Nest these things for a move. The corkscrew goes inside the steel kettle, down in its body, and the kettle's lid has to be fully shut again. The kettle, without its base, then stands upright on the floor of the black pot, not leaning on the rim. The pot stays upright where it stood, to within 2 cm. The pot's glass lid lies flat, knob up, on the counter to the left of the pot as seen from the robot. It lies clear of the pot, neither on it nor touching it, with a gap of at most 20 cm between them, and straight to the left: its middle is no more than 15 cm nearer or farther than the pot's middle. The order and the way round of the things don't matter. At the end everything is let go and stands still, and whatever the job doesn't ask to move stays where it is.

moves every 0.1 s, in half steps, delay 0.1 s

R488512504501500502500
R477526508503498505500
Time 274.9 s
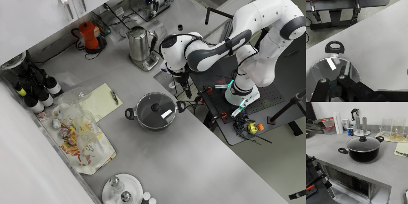C563 R548764397533594486523478405088e639680442

R456546515504498512492
R441564521506498515492
R442562523506496515494
R437566527506496515495
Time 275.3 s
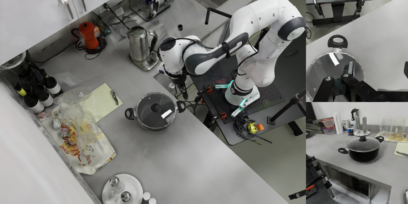C563 R544768398529595488523480405080e637680441

R433566527506496515495
R431566528507496517500
R429568529507496517500
R429570529507494517500
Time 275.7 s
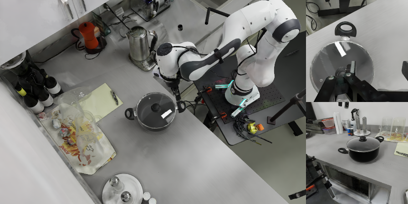C563 R535778401523597491525485404074e632681439

R431568528507494517500
R429570529507496517500
R428570530508496519500
R430568531507496517500
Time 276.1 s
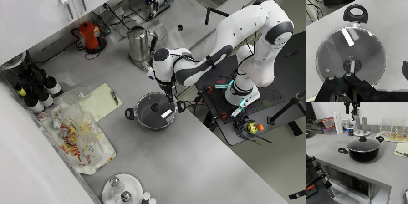C563 R525790404514599494527491404074e624682437

R436562528507496517500
R444552526505496513500
R452542521505496513500
R460534519504496512500
